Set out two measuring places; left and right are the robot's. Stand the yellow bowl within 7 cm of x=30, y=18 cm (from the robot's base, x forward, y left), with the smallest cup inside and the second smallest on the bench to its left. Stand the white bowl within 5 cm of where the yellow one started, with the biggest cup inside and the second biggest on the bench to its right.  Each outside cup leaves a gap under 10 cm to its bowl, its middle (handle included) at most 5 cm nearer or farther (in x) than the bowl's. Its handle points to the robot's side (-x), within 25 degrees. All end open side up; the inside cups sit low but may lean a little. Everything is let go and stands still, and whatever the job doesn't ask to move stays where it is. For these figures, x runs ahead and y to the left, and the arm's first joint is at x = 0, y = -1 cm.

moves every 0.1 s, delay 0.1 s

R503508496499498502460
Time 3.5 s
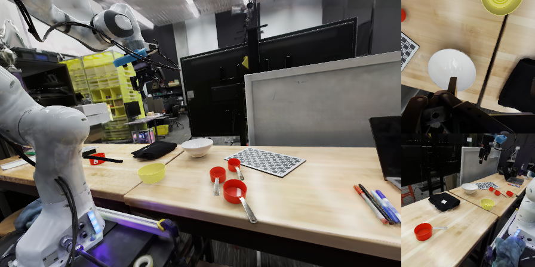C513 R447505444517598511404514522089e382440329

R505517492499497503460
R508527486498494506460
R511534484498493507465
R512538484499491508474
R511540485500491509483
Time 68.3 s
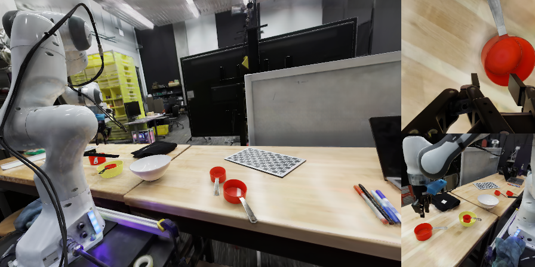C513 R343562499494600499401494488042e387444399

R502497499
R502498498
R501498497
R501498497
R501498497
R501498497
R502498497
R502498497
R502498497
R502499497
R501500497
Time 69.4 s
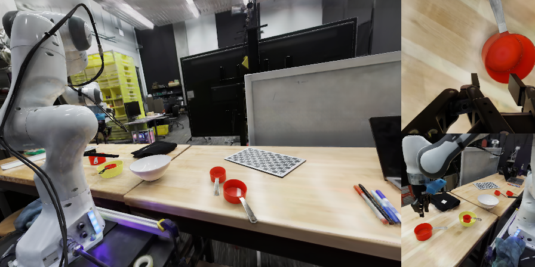C513 R343562500494600500401494488042e386444399

R501501496
R501501497
R501501498
hold
hold
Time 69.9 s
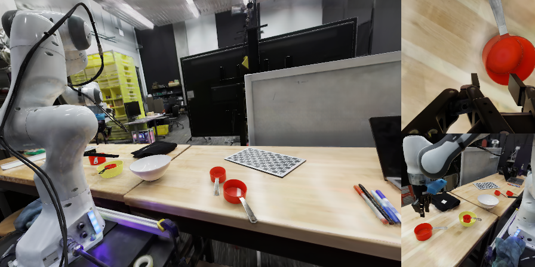C513 R343562499495600499401494488042e386444399

hold
R500510498
R499520496
R498533496
R496543499
R495544503
R494542506
R494535508
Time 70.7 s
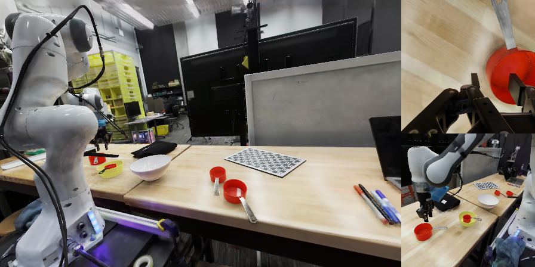C513 R344572495495600498401495487042e386445401

R494529509
R494521509
R494515508
R494511508
R495508508
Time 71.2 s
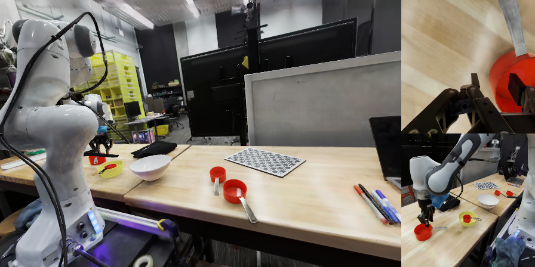C513 R344579495495600497401495487042e386447406

R495507508502502500460
R495507508502502500460
R495508508502502501460
R495507507501501501470
R497506505500500501479
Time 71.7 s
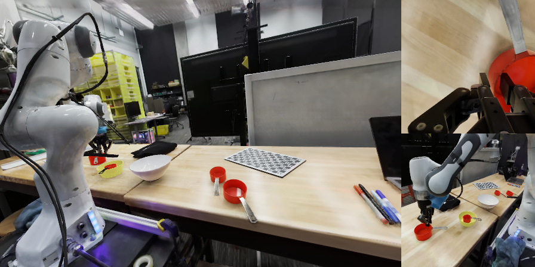C513 R343580496495600499401495488021e385448406

R498504504500500500488
R499494503
R499487502
R500473502
R500461500
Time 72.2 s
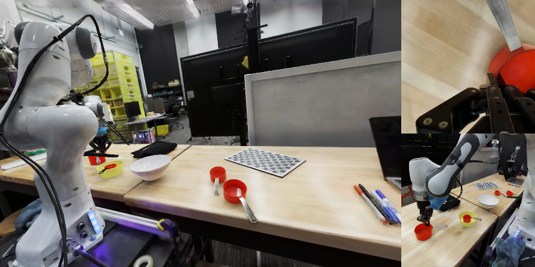C513 R342580498494600500401494488004e385448407

R501455496
R501452493
R500463490
R500474488
R499485487497500501496
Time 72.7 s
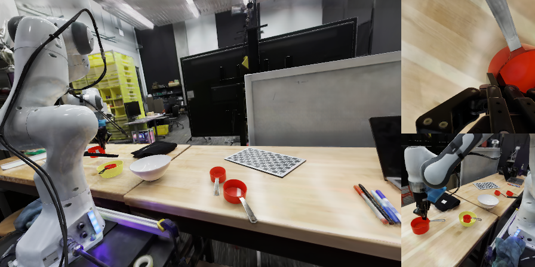C513 R343570500496600502401496488004e386446403

R499490487496500502496
R499491487496500502496
R498491488496500502496
R499491490
R500492494
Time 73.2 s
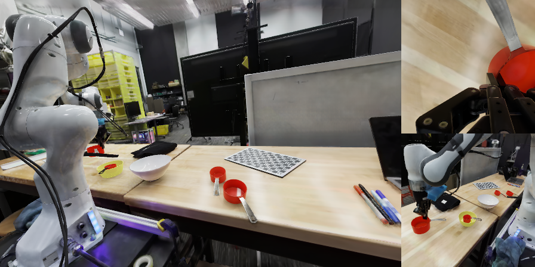C513 R342568498495600500401495489004e386445402

R502494496
R502498498
R502501498
R501503498
R500503499
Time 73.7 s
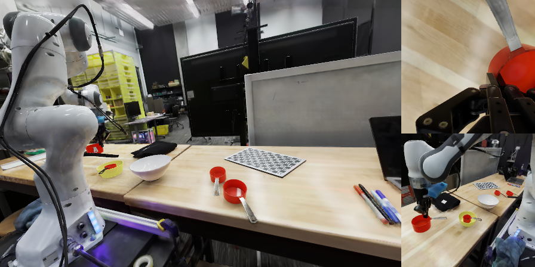C513 R342566497494600499401494488004e386444400

hold
hold
hold
hold
hold
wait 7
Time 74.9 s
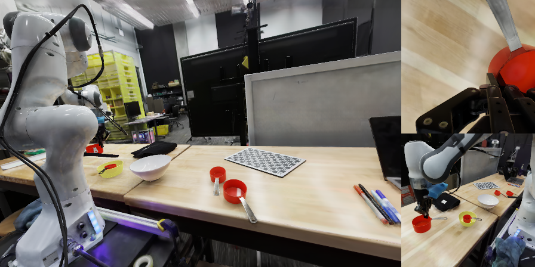C513 R342566497494600498401494488004e386444400

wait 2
R506494495
R513486491500502499496
R522479483499502499496
R530473476498503499496
R536472469497502499496
R540473464496502498496
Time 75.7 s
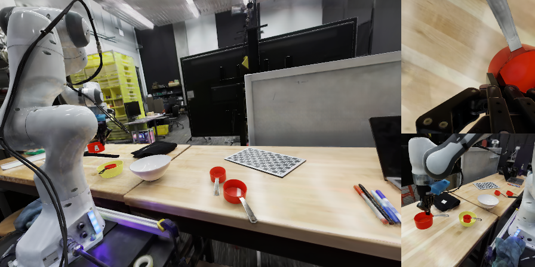C513 R347562495494600499401494490004e387442395

R542478461496502498496
R542482460496502498496
R542487460496502499496
R542490460496502499496
R542492460496502499496
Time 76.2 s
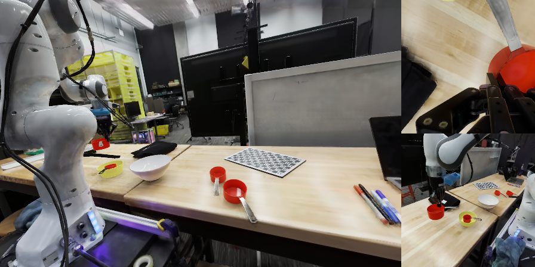C513 R361556485496600497400496494004e389437383

R541493461496502499496
R540494461496501499496
R540494461497501499496
R540494461497502499496
R539494461497502499496
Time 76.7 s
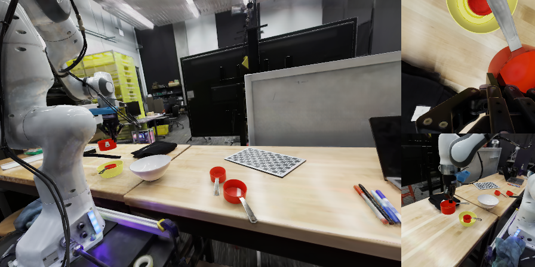C513 R377556474497600494400497497004e391434372

R539493461496502500496
R539493462496502500496
R539493463496502500496
R538494463497502500496
R538494463497501499496
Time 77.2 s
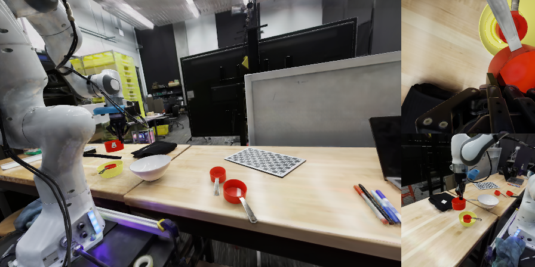C513 R391556463498600492400498501004e391433362

R539494463497501499496
R540494463497501498496
R542493464496501498496
R543493463496501497496
R543493464496501497496
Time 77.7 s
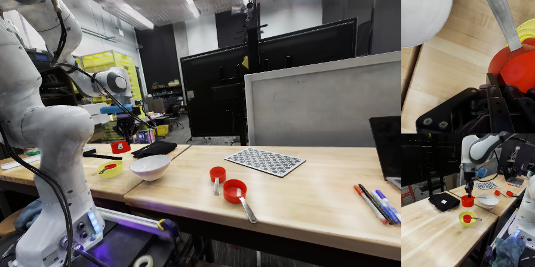C513 R405556452497599489400497505004e391434353

R543494464497500497496
R543494464497500497496
R543494463496501498496
R542493463496501498496
R542493464496501498496
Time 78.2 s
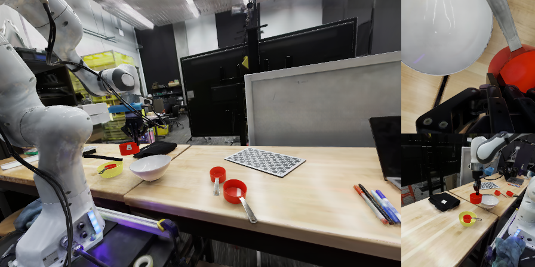C513 R420556441497599487400498508004e390434347

R542493464496501497496
R542494464496501497496
R540495466496501498496
R530495473497500498496
R526495476497500498496
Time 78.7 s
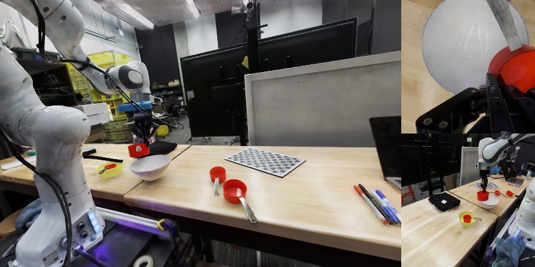C513 R434556430498599485401500511004e389435343

R523496478496499498496
R523496479496499498496
R521496480497499498496
R517496483497499499496
R515496485497499499496
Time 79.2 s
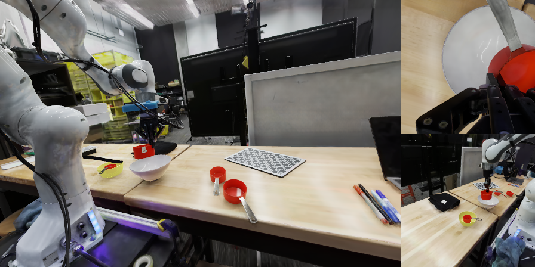C513 R441556425499599484401501512004e389435342

R514496486497499498496
R514497486497499498496
R514497486497500498496
R514498487497500499496
R514498488497499499496
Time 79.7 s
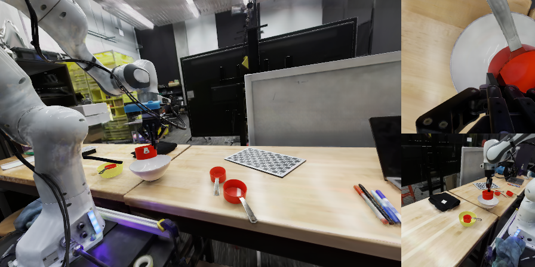C513 R444557422499599483401501513004e389435342

R512497490497499499496
R510497491497499498496
R508497493497499498496
R508497493497499498496
R507497493498499498496
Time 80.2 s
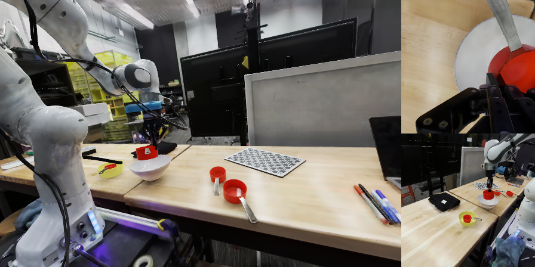C513 R445557421498599483401501513004e389435342

R507497494498499498496
R506497494
R504497496
R502497497
R501497499
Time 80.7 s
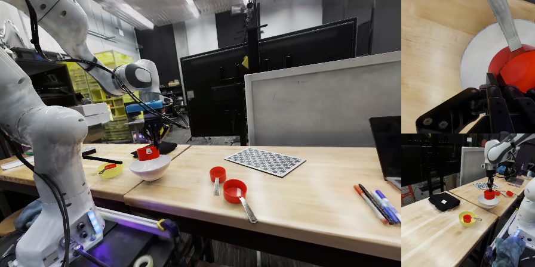C513 R447557419500598481401503512004e389435342

R500497500
R500497501
R500498501
hold
hold
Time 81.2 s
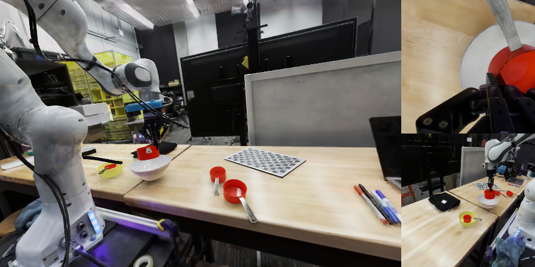C513 R447556419500598481401503512004e388436342

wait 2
R500509501499499501496
R501518501499498500496
R501530502499497500496
R501538503499496500496
R500537503500497500496
R500536503
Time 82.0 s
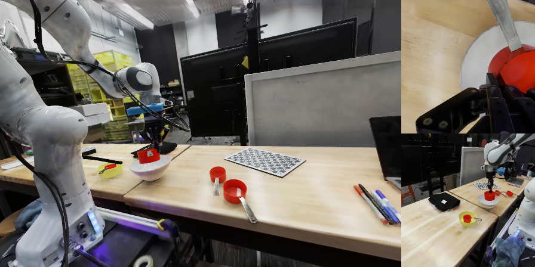C513 R447561418501598480401503510004e390435344

R500531504
R501528504
R501522504
R500520503
R500519503
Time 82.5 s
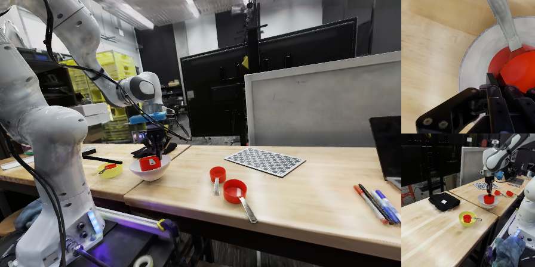C513 R447568419501598479400503509004e393434351

R500519502
R500519502
R500519502
R500518502
R499515502
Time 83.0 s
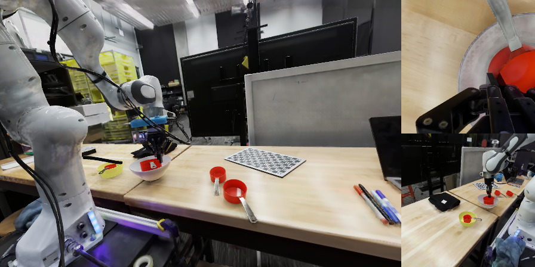C513 R447572419500598479400502508004e395434354

R499512502
R499510502
R500509502
R500509502
R499508501
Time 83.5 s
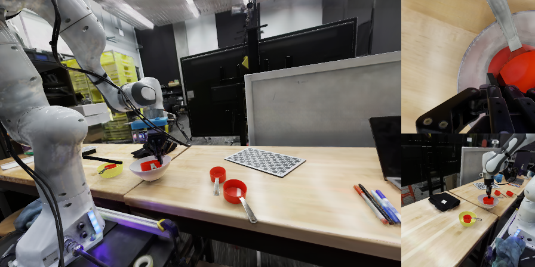C513 R447573419501598479400503508004e396433355

R499506500501500500514
R500503500501500500514
R501501501500500500513
R501499500500500500505
R500499500
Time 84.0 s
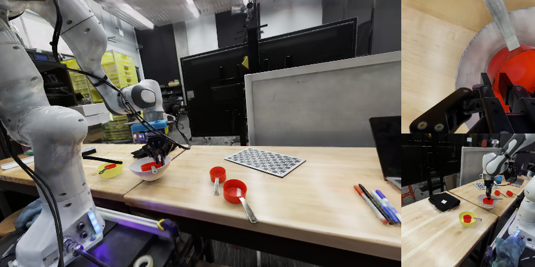C513 R447575419501598480400503509018e396433356

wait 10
R500489502
R500478504
R504467502501500500500
R507458498
R515464487502500502500
R523473477503499502500
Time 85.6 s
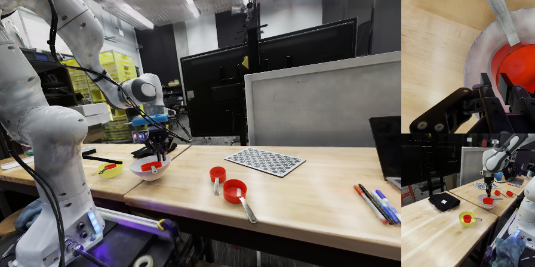C513 R449568420502598481401504510018e394434352

R530484468503499503500
R533491464503499503500
R532495464503499503524
R532496466503499502524
R533497468503498501522
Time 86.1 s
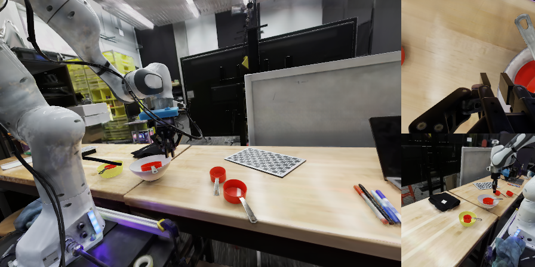C513 R462564409500599485401502511024e392435345

R535497471504498501513
R536497472504498501505
R537498472504498501500
R539499472504498500500
R540501472503498500500
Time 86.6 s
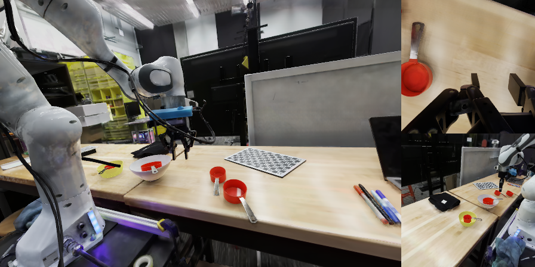C513 R474562397498599489401500512042e393435343

R541502471503498500500
R541503471503498501500
R542503471502498501500
R542503472503499501500
R542503473503499501500
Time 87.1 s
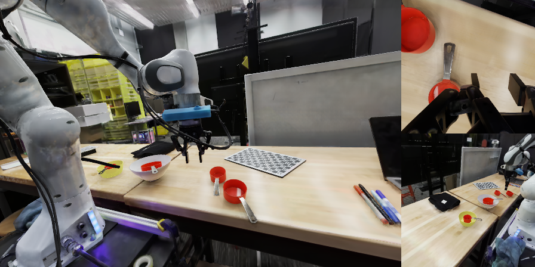C513 R487562385498600493401499511042e396435344

R540504476504499501500
R531504484503499501500
R528504487
R525503489502499501500
R523503490503499501500
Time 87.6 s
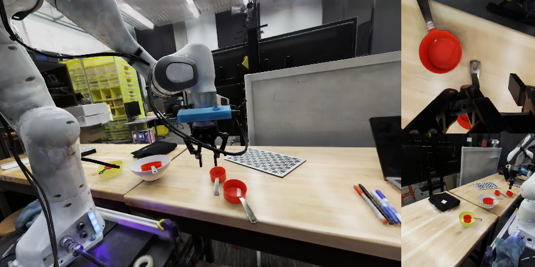C513 R497562376498600495401498511042e401435348

R522503491503500501500
R517502495
R515502497
R514502499
R513502499
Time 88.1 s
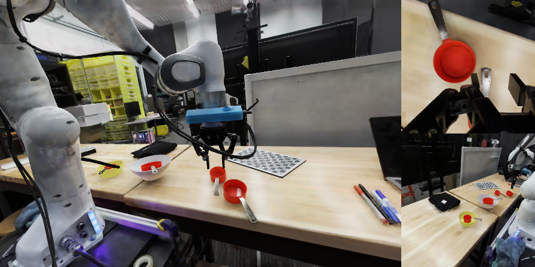C513 R503562371497600496401497512042e405435351

R513502499
R513502499503499500500
R513502499503499500500
R511502501
R508502503
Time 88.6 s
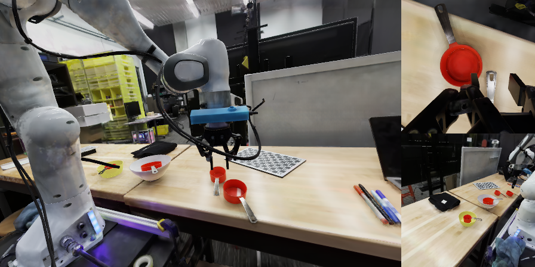C513 R505562369497600497401497512042e407435353

R507502505
R506502505
R506501505
R506501505
R505501504
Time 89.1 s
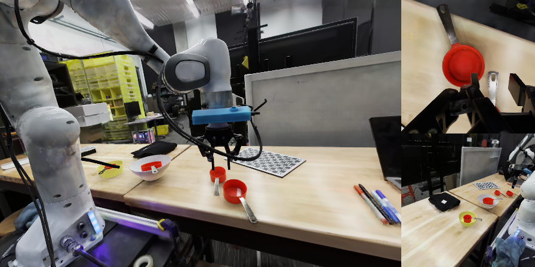C513 R506563368497600497401497511042e408435353

R503501503
R501501502
hold
hold
hold
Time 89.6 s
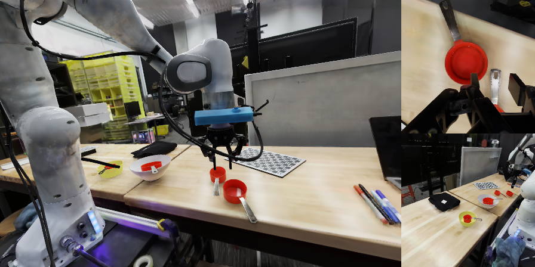C513 R508563369497600498401497511042e409435355

hold
R499510500
R499520500500499500500
R497533500
R495544499
R494544499
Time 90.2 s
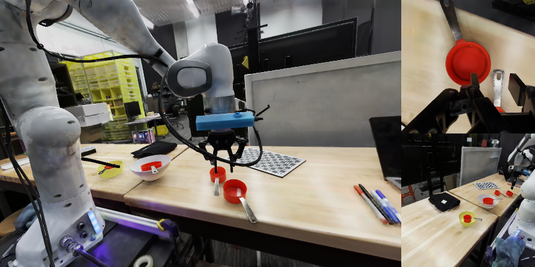C513 R508567370497600500401498510042e412435358

R495540498
R496532497
R497526498
R496518500
R496512501
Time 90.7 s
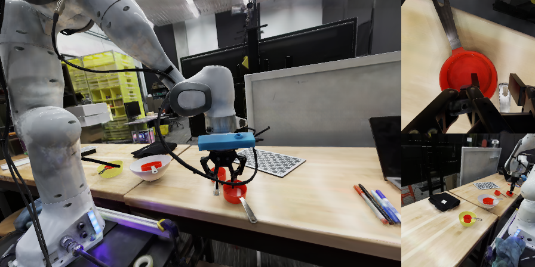C513 R508579369497600498401497510042e419438368

R495507502
R495504502
R495503502501499501460
R495503503501499501460
R495503502501500501460
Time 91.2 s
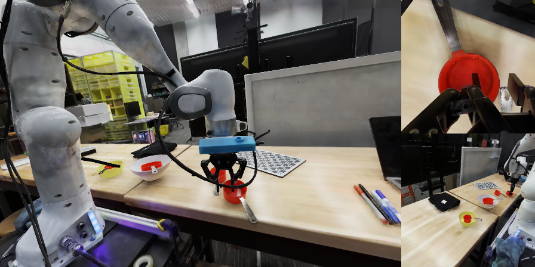C513 R508581369497600498401497510036e421439370

R495503501501500501469
R496503500501500500478
R497502499500500500487
R499496499500500500495
R499490500500500500495
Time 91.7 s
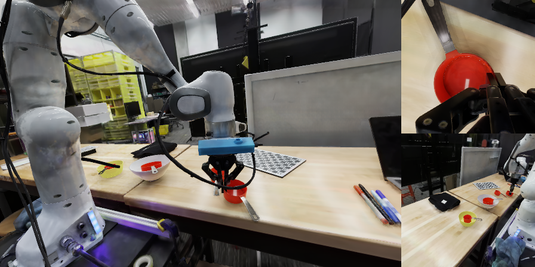C513 R507582369496600498401497509005e421439369

R499479500500500500495
R499469500
R498464500
R497462500
R497469499
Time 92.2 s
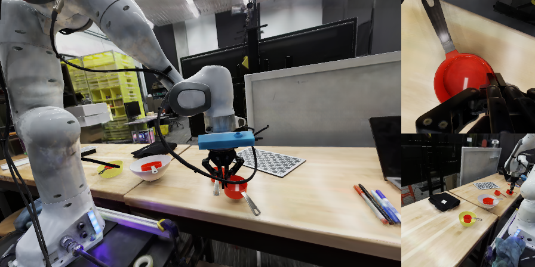C513 R508578370498600498400498508005e418437366

R496478498
R496485497
R496490496
R496492496
R496493496
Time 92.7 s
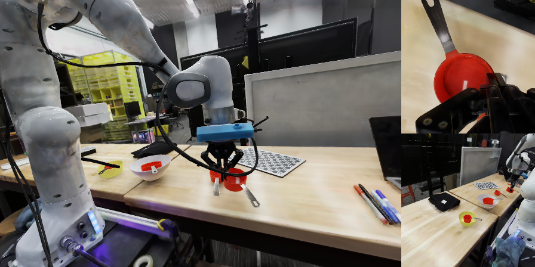C513 R508573370498600500400498508005e414436361

R498492497
R499493499
R500495500
R500498502
hold
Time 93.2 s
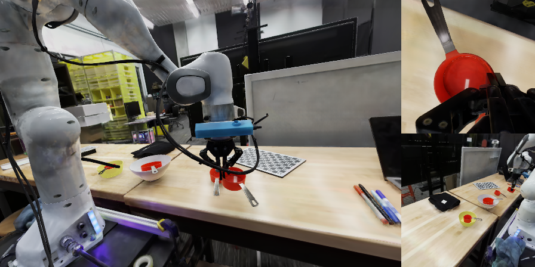C513 R507571369497600499401497510005e413436360

R501502501
R501502500
R501502499
R501502499
R501502499
R501502499
R501502499
R501502499
R501502499
hold
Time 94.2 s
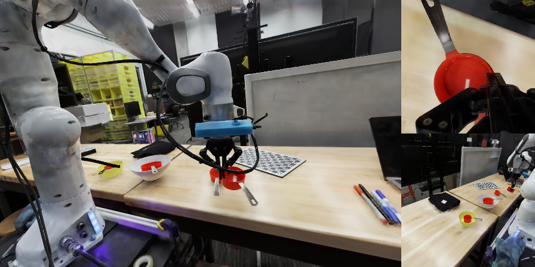C513 R506571369496600499401496509005e413436359

hold
hold
hold
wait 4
R496495507501504500495
R492490514500508500495
